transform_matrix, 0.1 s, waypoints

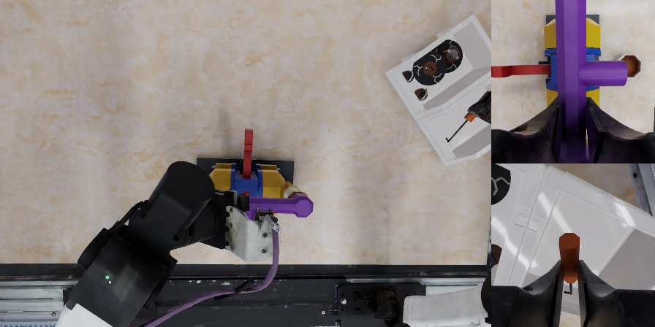R 428 -471 59, 25 -14 -96, -49 -87 0, 16. L 268 32 204, -2 -66 -75, -100 3 0, 24. Camera 401 23 783, -11 -3 -99, 0 -100 3
right matrix: 0.834 -0.491 0.252 0.428 -0.470 -0.871 -0.143 -0.471 0.290 0.001 -0.957 0.059; gripper: 0.016
left matrix: -0.023 -0.999 -0.024 0.268 -0.748 0.033 -0.663 0.032 0.663 0.003 -0.748 0.204; gripper: 0.024

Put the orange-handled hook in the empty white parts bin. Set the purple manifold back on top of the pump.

right matrix: 0.830 -0.508 0.231 0.423 -0.488 -0.862 -0.139 -0.475 0.270 0.003 -0.963 0.043; gripper: 0.000
left matrix: -0.018 -1.000 -0.014 0.268 -0.748 0.023 -0.663 0.033 0.663 -0.001 -0.748 0.203; gripper: 0.000
